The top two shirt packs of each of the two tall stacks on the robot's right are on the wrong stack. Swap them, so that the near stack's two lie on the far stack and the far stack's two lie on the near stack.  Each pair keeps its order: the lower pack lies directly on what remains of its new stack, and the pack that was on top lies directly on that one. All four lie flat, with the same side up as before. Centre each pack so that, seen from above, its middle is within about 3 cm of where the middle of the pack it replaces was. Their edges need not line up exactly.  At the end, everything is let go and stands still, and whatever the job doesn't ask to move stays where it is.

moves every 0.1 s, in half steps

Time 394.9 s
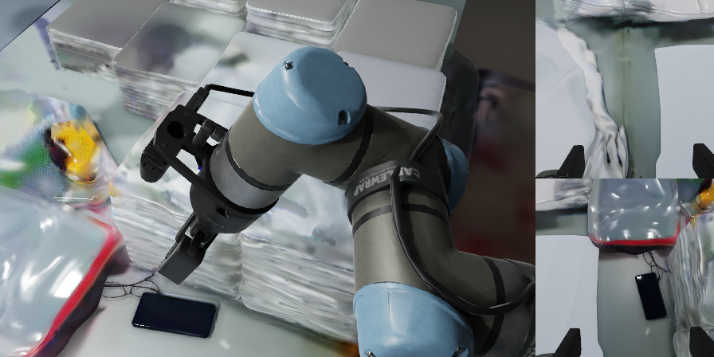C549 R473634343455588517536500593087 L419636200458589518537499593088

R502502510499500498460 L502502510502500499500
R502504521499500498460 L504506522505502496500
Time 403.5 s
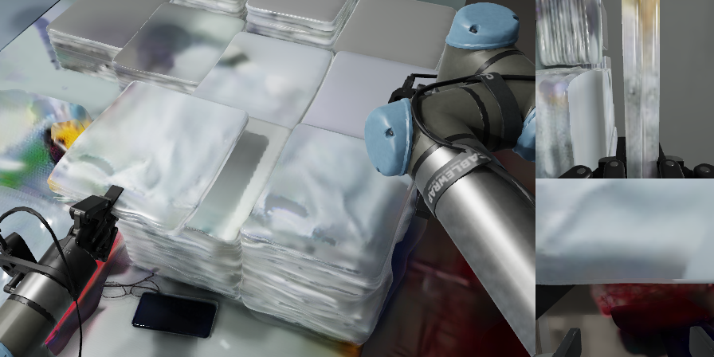C549 R562668387500600500540500592087 L439669390535500594500400500021

R498542501
R497558503
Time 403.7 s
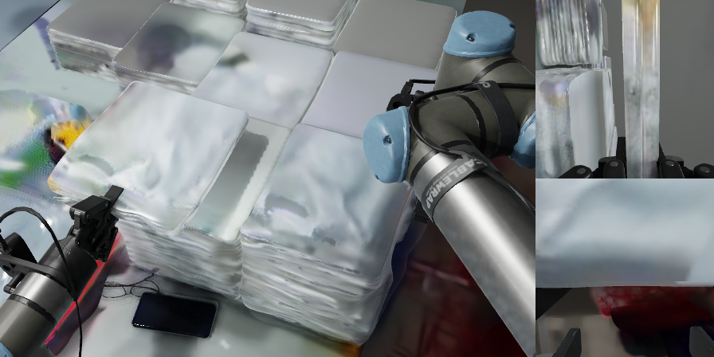C549 R562672387500600500540500592087 L439669390535500594500400500021

R494568502
R496568501
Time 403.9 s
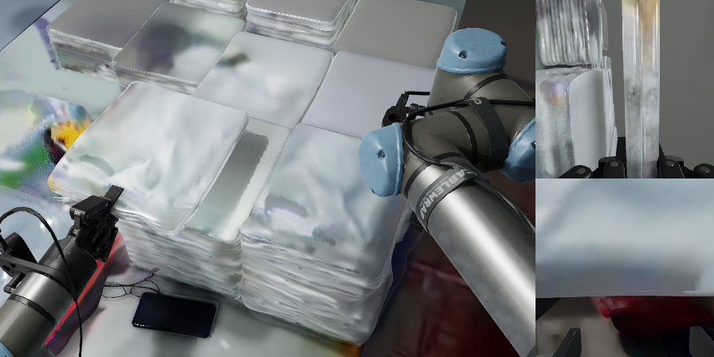C549 R562678387500600500540500592087 L439669390535500594500400500021

R496554501
R498542501
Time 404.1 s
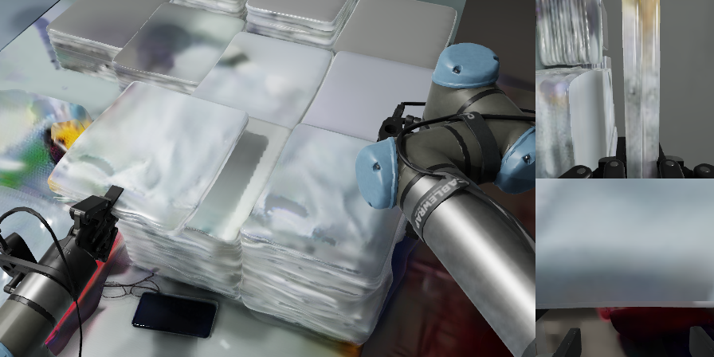C549 R561683387500600500540500592087 L439669390535500594500400500021

R491524504
R483516505
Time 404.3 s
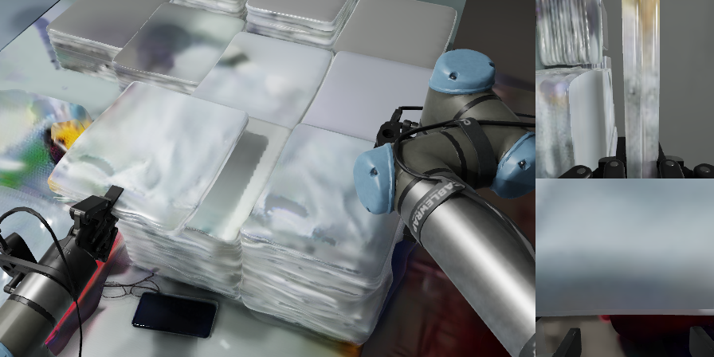C549 R560685388500600500540500592087 L439669390535500594500400500021

R472506511
R470504510
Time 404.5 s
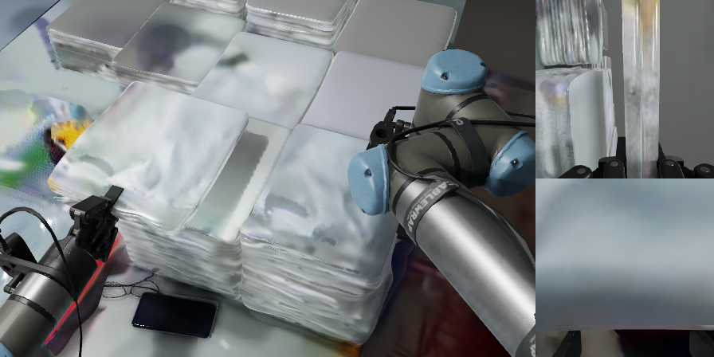C549 R558685388500600500540500592087 L439669390535500594500400500021

R455502518
R444500520
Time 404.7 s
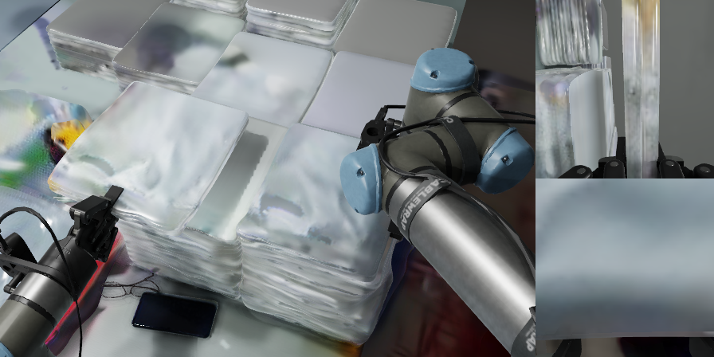C549 R554686390500600500540500592087 L439669390535500594500400500021

R427498527
R421498529
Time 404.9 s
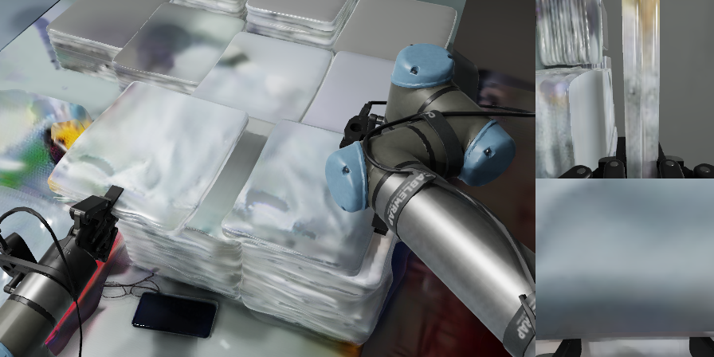C549 R548686392500600500540500592087 L439669390535500594500400500021

R416498532
R416500532
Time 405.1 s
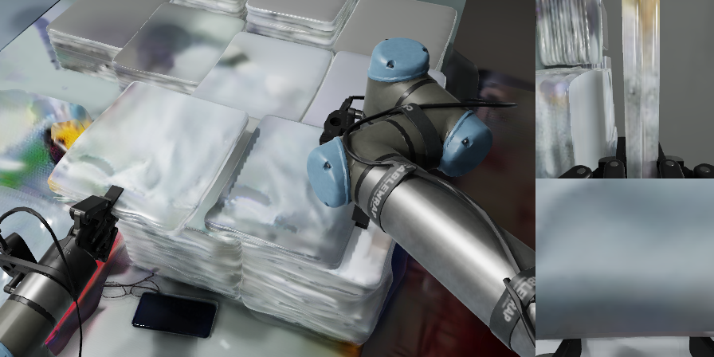C549 R540686395500600500540500592087 L439669390535500594500400500021

R415500530
R418500531
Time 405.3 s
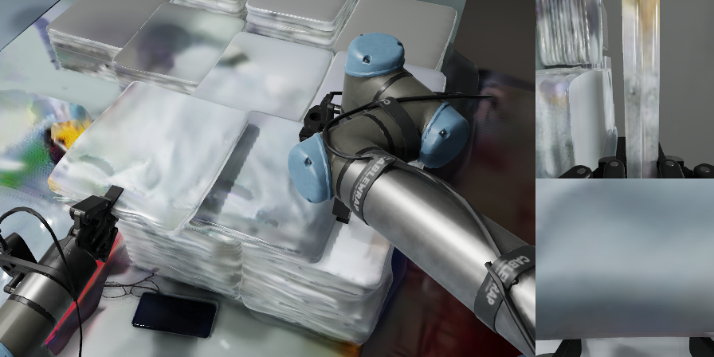C549 R535686397500600500540500592087 L439669390535500594500400500021

R417498529
R418498531
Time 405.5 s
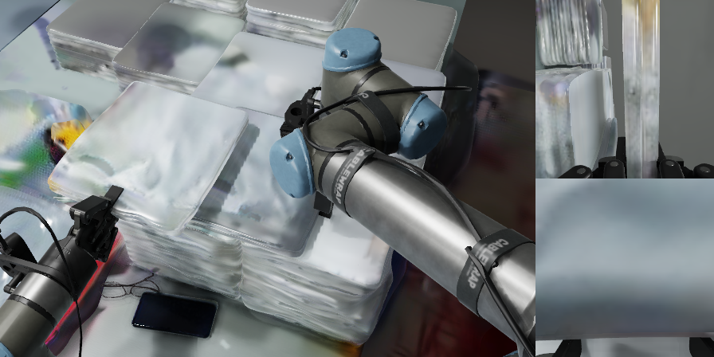C549 R525685400500600500540500592087 L439669390535500594500400500021

R415498530
R416500532
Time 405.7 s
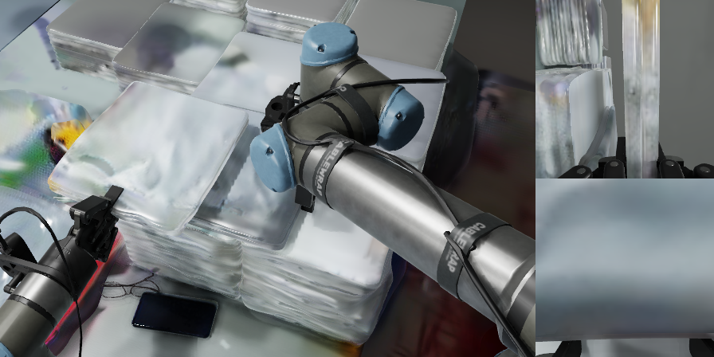C549 R518685403500600500540500592087 L439669390535500594500400500021

R415500530
R416500532
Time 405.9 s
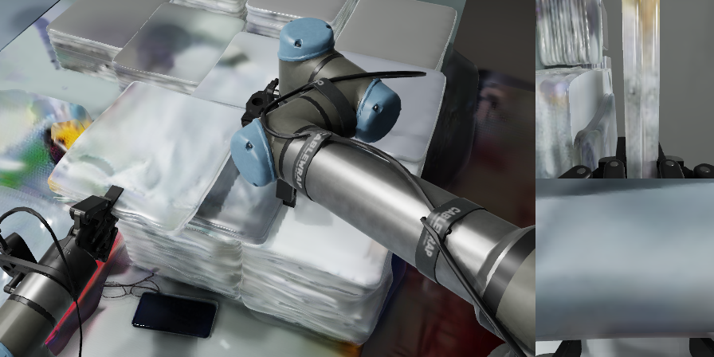C549 R510685406500600500540500592087 L439669390535500594500400500021

R421498529
R427500527
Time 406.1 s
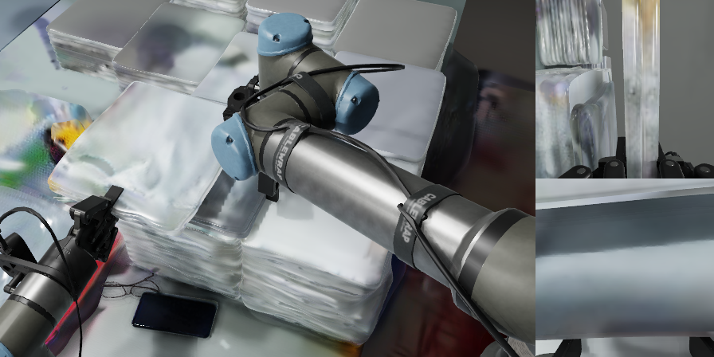C549 R503685409500600500540500592087 L439669390535500594500400500021

R447500519
R463502510
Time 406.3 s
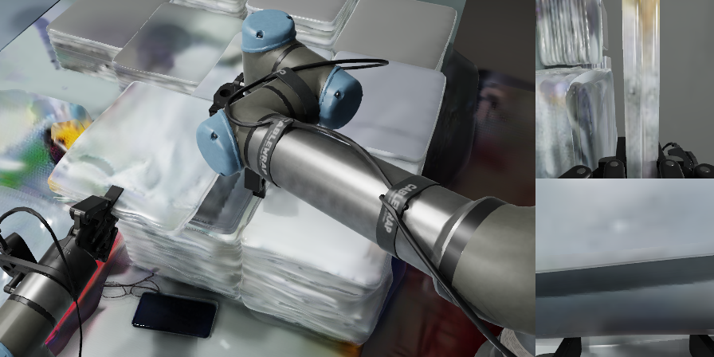C549 R499685410500600500540500592087 L439669390535500594500400500021

R484500504
R494500500
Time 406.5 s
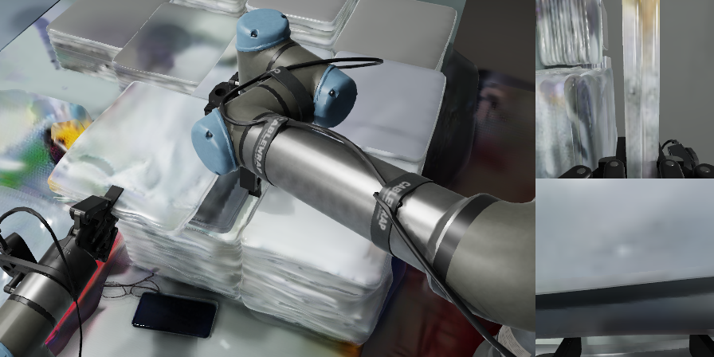C549 R497685411500600500540500592087 L439669390535500594500400500021

hold
hold
R506490498
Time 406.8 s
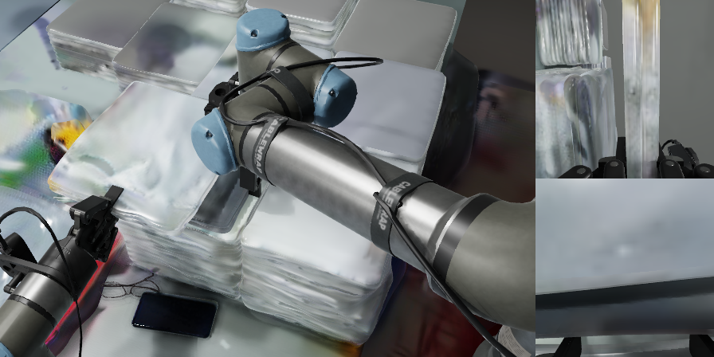C549 R497685411500600500540500592087 L439669390535500594500400500021

R511480496
R518452497
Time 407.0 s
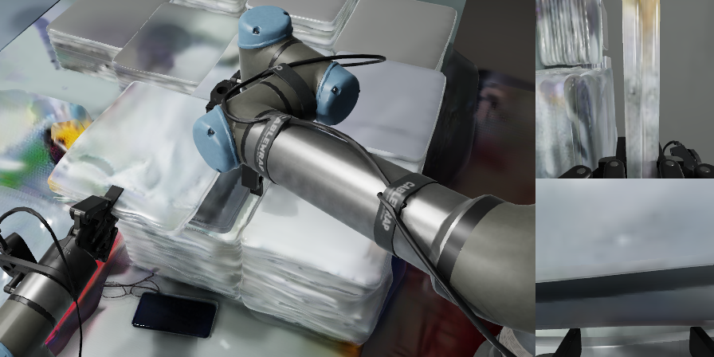C549 R499683410500600500540500592087 L439669390535500594500400500021

R519430499
R522396500
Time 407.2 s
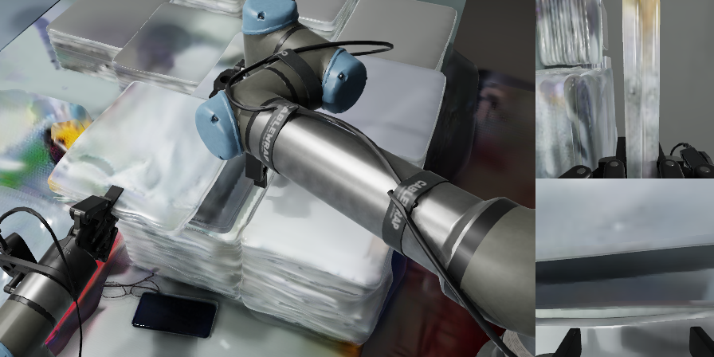C549 R500676410500600500540500592087 L439669390535500594500400500021

R522380500
R535370506 L507500497
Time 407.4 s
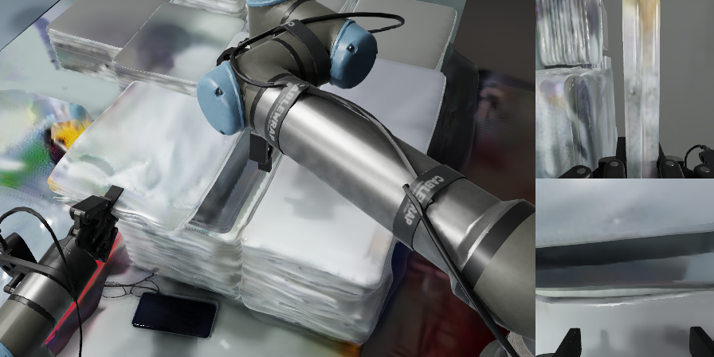C549 R502665410500600500540500592087 L439669390535500594500400500021

R543376511 L515500494
R566388521 L537500485
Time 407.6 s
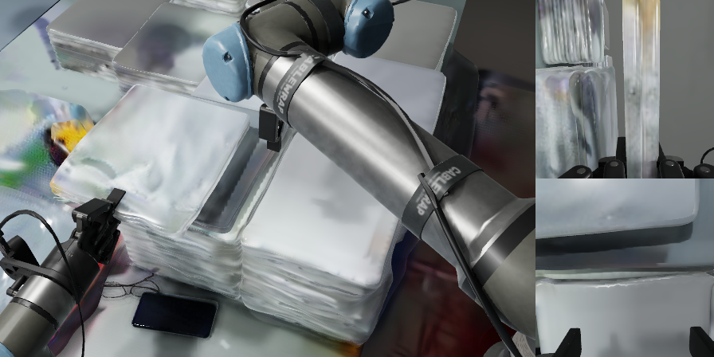C549 R507654411500600500540500592087 L440670389535500594500400500021

R578398529 L556492480
R597414537 L582492469
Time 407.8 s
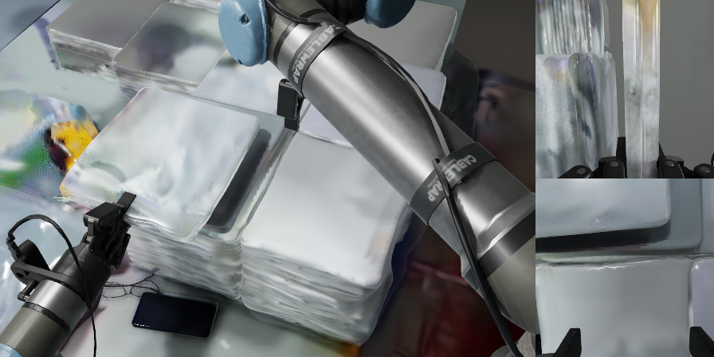C549 R514645414500600500540500592087 L446670387535500594500400500021

R601424542 L595492462
R595440539 L608494457
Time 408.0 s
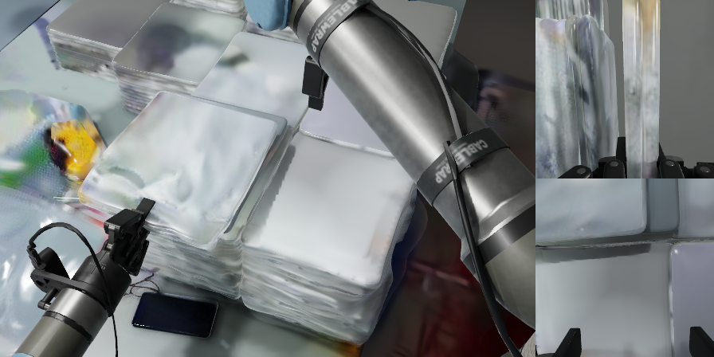C549 R523638418500600500540500592087 L455670384535500594500400500021

R583448536 L610494456
R556466523 L611494455
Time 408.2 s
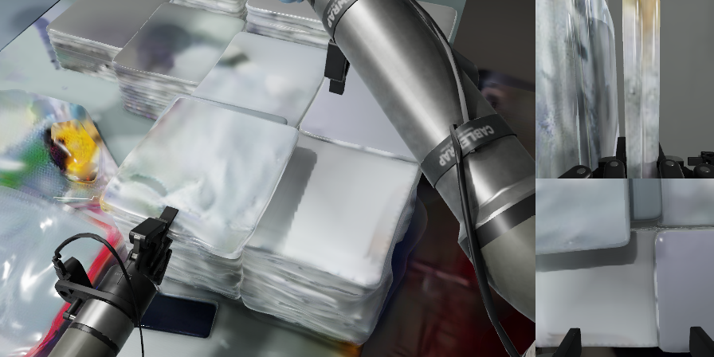C549 R529635420500600500540500592087 L462670381535500594500400500021

R539476517 L611494455
R516492507 L611494455
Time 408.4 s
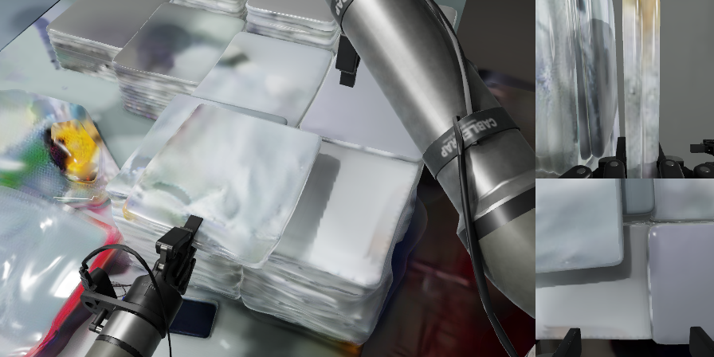C549 R533632422500600500540500592087 L474670376535500594500400500021

R509496505 L611494455
L611494454
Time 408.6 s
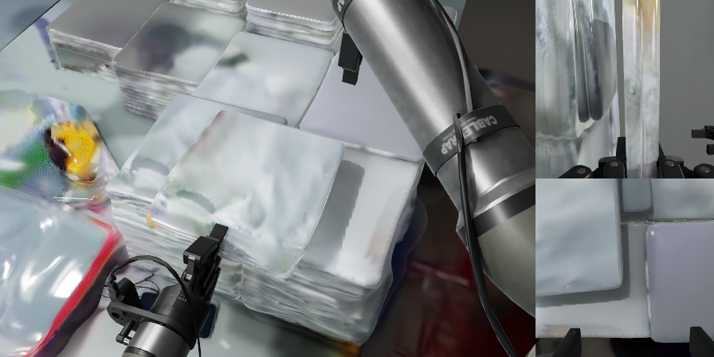C549 R533632422500600500540500592087 L484670372535500594500400500021

L609494454
L608494457
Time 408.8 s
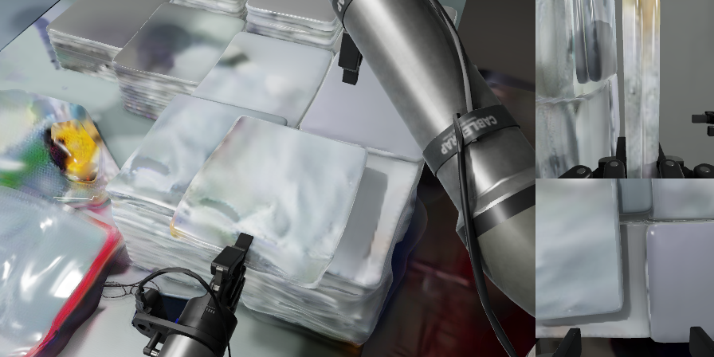C549 R534632422500600500540500592087 L494670367535500594500400500021

L606494458
L589496464
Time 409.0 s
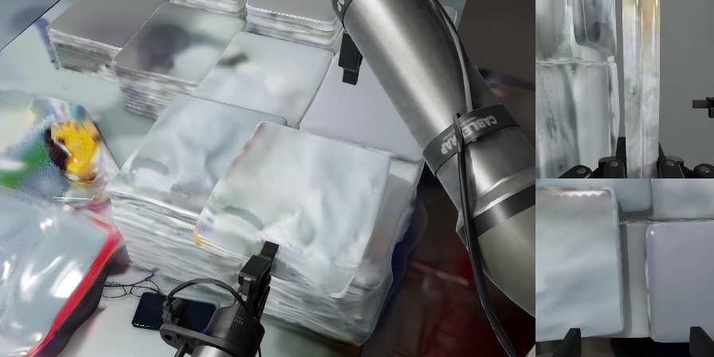C549 R534632422500600500540500592087 L503670364535500594500400500021

L574496468
L546510481
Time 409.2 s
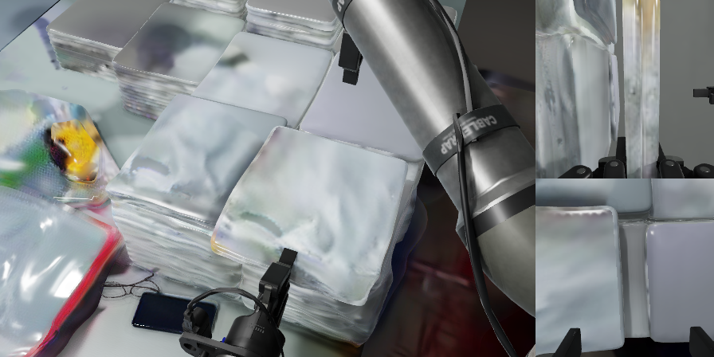C549 R534632422500600500540500592087 L509671361535500594500400500021

L533520487
L515536494
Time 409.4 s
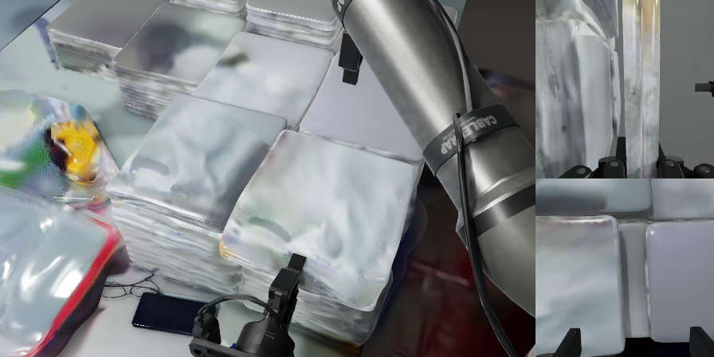C549 R534632422500600500540500592087 L511673360535500594500400500021

L507544497
L502540499
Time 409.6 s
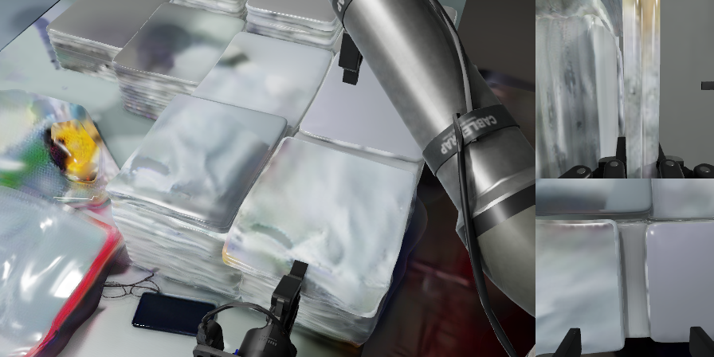C549 R534632422500600500540500592087 L512676360535500594500400500021

L500530500
L500518500
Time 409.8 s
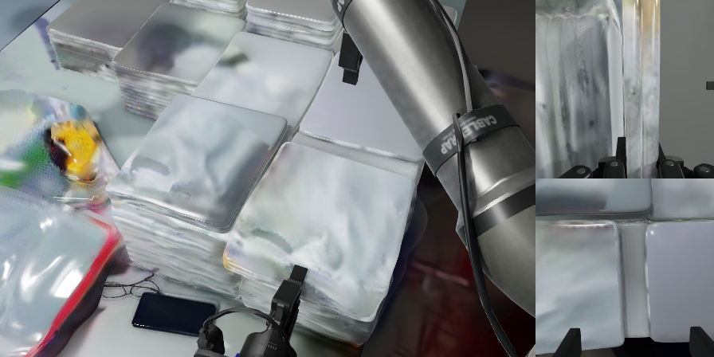C549 R534632422500600500540500592087 L512680360535500594500400500021

L501516502
L501508502
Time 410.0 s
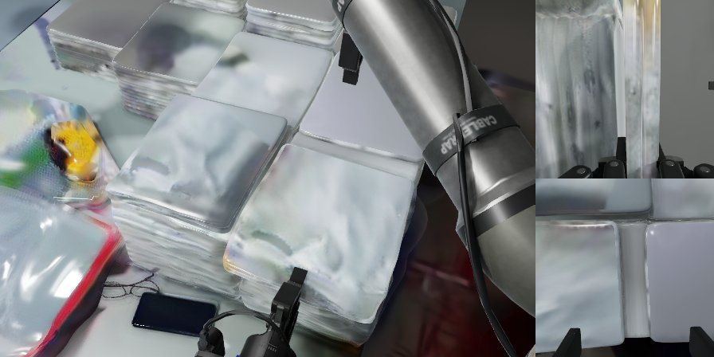C549 R534632422500600500540500592087 L512681360535500594500400500021

hold
hold
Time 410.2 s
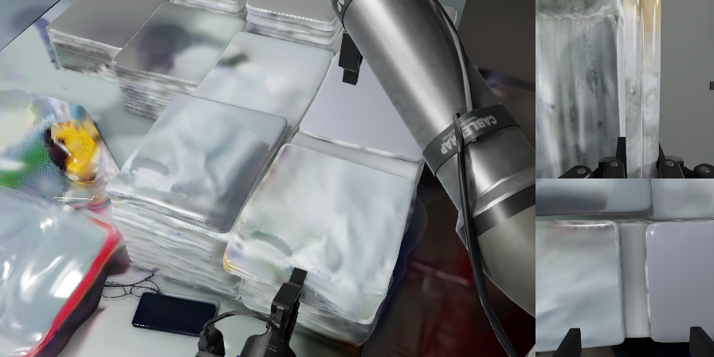C549 R534632422500600500540500592087 L512681360535500594500400500021

hold
L502498499500498500524
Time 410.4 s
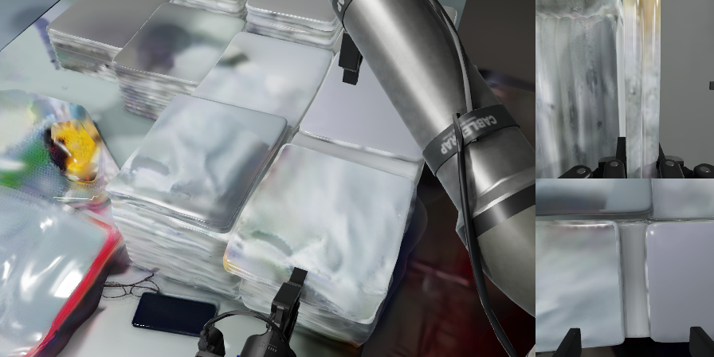C549 R534632422500600500540500592087 L512681360535500594500400500021

L500498500500498500524
L501500497500498500524
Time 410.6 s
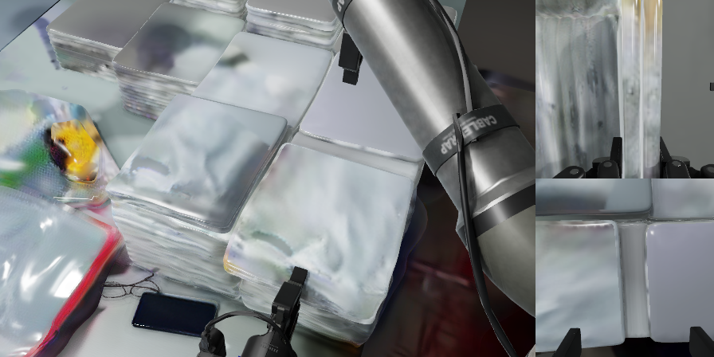C549 R534632422500600500540500592087 L512681360534500594500400500034

L499498498500500500516
L495498487
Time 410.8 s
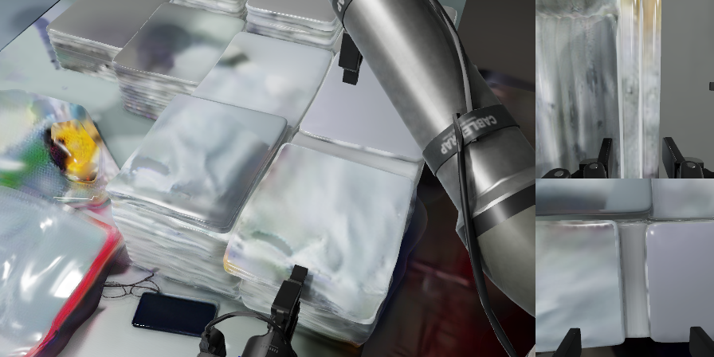C549 R534632422500600500540500592087 L512681360534500594500400500044

L491498478
L481500454
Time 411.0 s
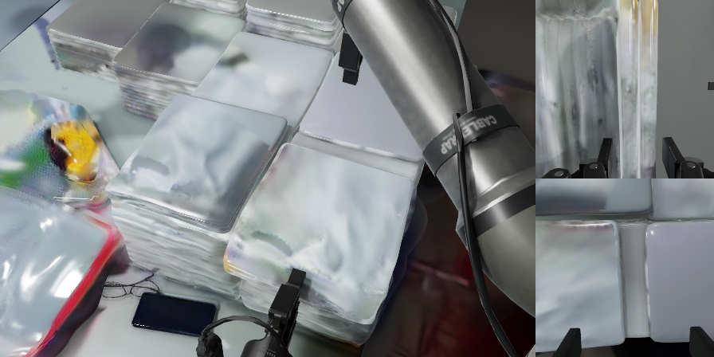C549 R534632422500600500540500592087 L511681357534500594500400500044

L478500440
L476494441
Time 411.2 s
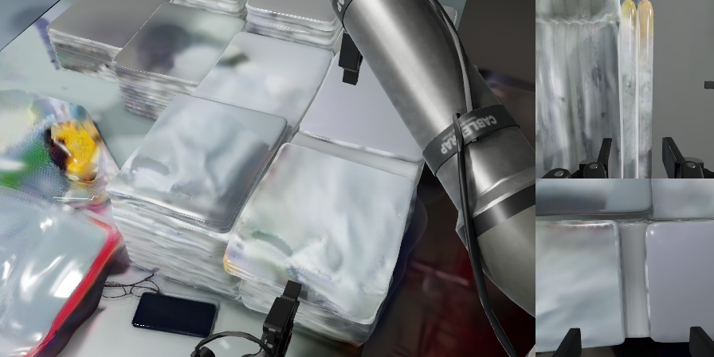C549 R534632422500600500540500592087 L509681352534500594500400500044

L484488455
L491474478
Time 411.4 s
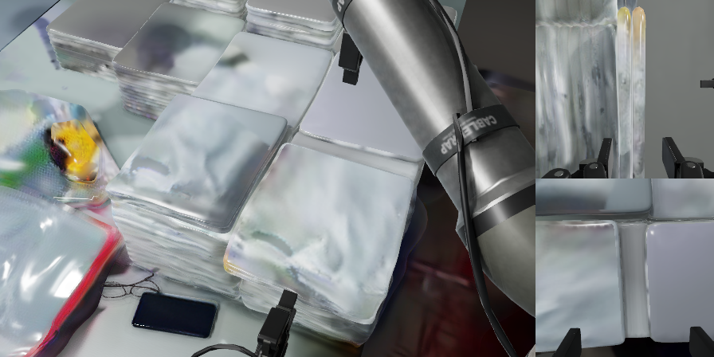C549 R534632422500600500540500592087 L508680349534500594500400500044

L497466493
L504470511
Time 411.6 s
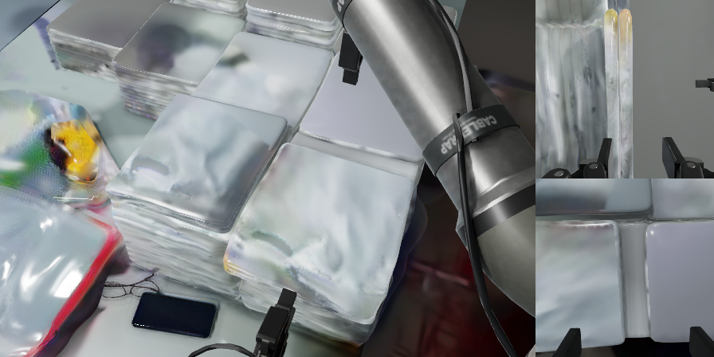C549 R534632422500600500540500592087 L507676348534500594500400500044

L508482520
L513494533
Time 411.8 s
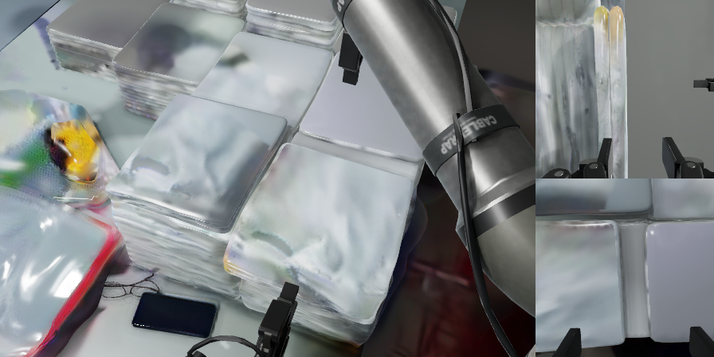C549 R534632422500600500540500592087 L508675350534500594500400500044

L513498538
L517504543
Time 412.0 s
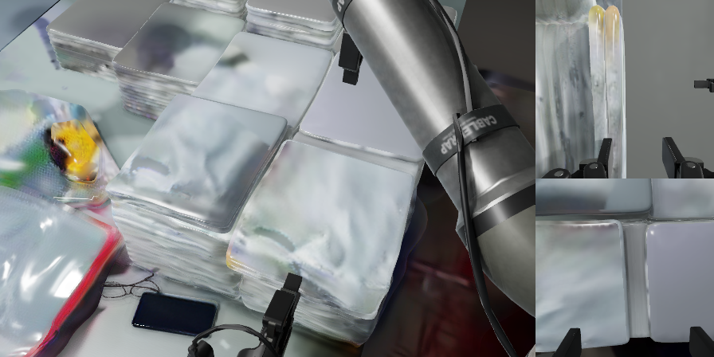C549 R534632422500600500540500592087 L510674353534500594500400500044

L518504545
L519504548
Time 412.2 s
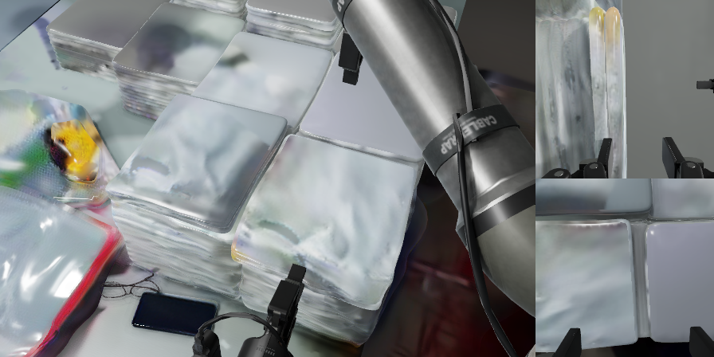C549 R534632422500600500540500592087 L511675357534500594500400500044

L517504549
L514504542
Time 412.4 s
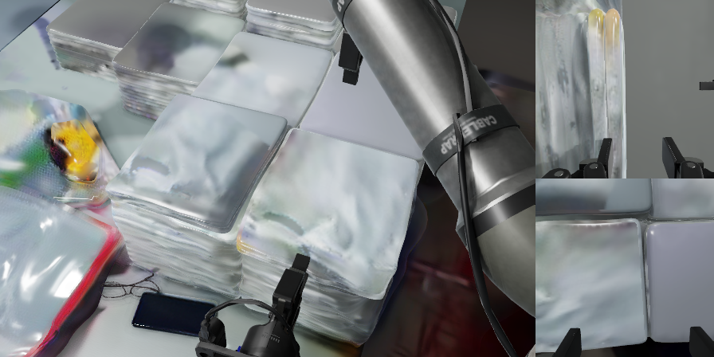C549 R534632422500600500540500592087 L513674362534500594500400500044

L513504533
L507504519
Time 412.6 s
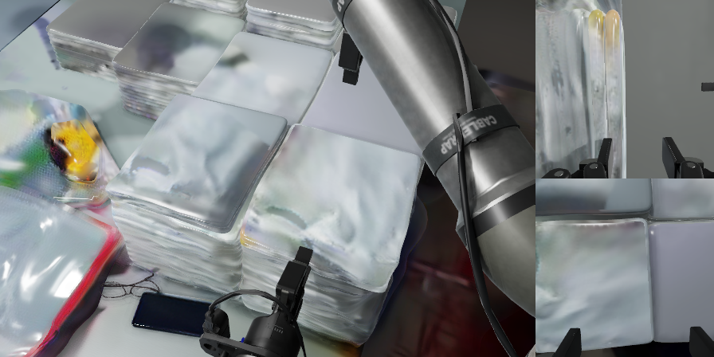C549 R534632422500600500540500592087 L514674364534500594500400500044

L504506509
L499506503
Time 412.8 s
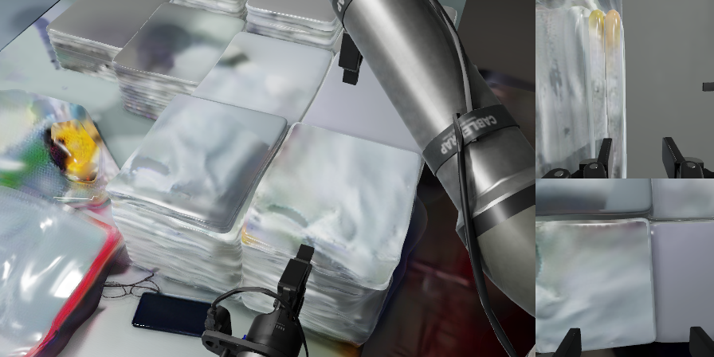C549 R534632422500600500540500592087 L514675365534500594500400500044

L499504503
hold
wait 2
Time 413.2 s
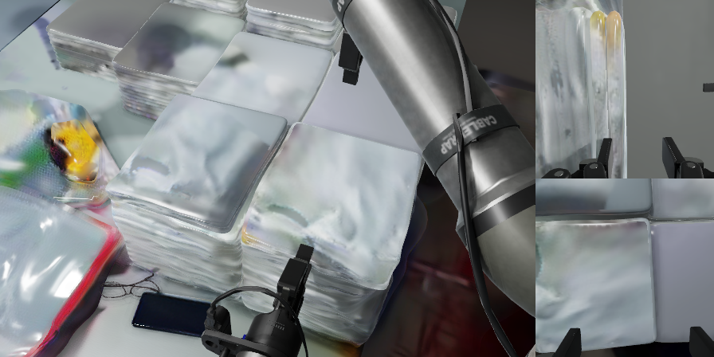C549 R534632422500600500540500592087 L514675365534500594500400500044

L496500491500500500540
L494498481500500500540
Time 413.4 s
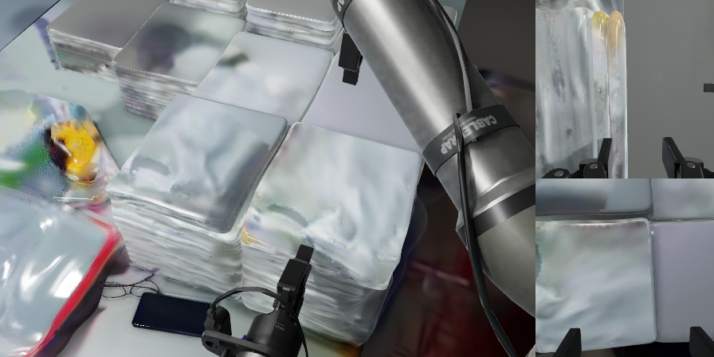C549 R534632422500600500540500592087 L514675364534500594500400500050

L485492457500500500540
L476488441500500500532
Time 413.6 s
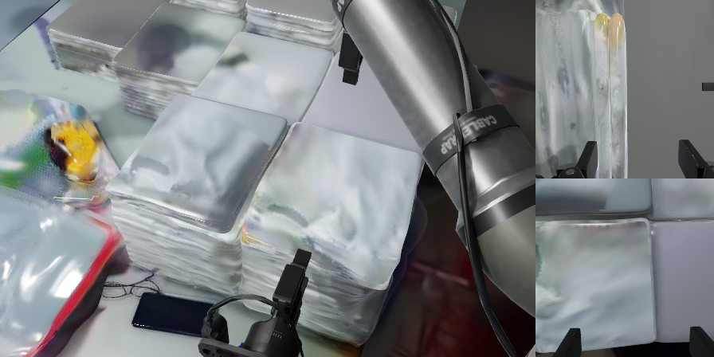C549 R534632422500600500540500592087 L513675361534500594500400500075

L468480420500500500519
L465478413500500500507
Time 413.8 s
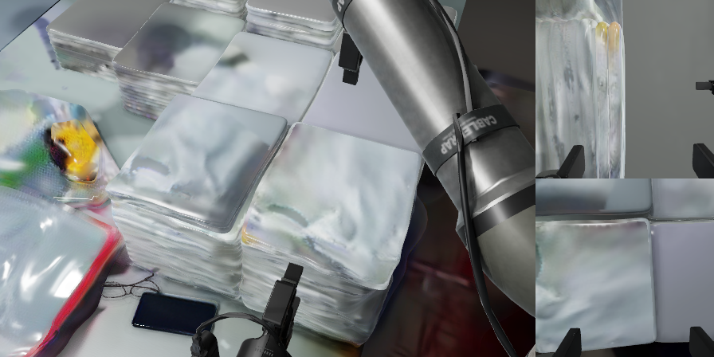C549 R534632422500600500540500592087 L510674356534500594500400500087

L468478414
L469482422
